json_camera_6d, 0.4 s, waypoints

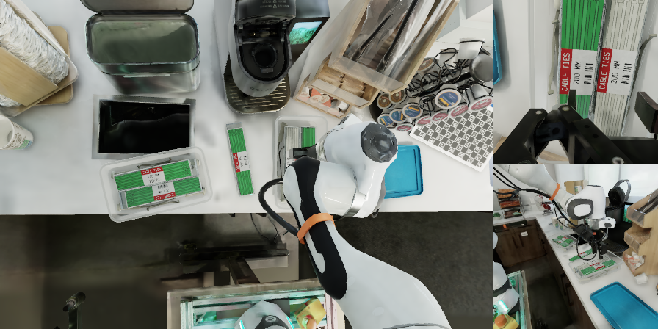R 168 -27 834, -16 2 99, -99 1 -16, 62. Camera 891, 16 -6 -98
{"arm": {"position": [0.168, -0.027, 0.834], "rotation": [0.017, 1.000, -0.020, -0.987, 0.013, -0.160], "gripper": 0.062}}

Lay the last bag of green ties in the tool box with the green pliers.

{"arm": {"position": [0.003, -0.015, 0.827], "rotation": [0.140, 0.967, 0.211, -0.969, 0.177, -0.170], "gripper": 0.062}}
